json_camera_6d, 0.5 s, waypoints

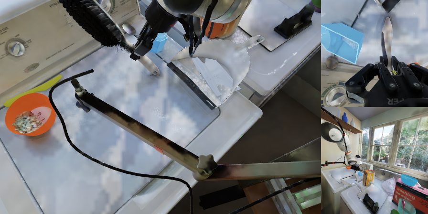R -72 -157 593, -55 48 68, -11 77 -63, 23. Camera 533, 0 -46 -89
{"arm": {"position": [-0.072, -0.157, 0.593], "rotation": [0.829, 0.420, 0.370, -0.108, 0.769, -0.631], "gripper": 0.023}}

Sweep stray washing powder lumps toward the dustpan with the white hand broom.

{"arm": {"position": [-0.067, -0.141, 0.584], "rotation": [0.824, 0.426, 0.373, -0.120, 0.775, -0.620], "gripper": 0.000}}
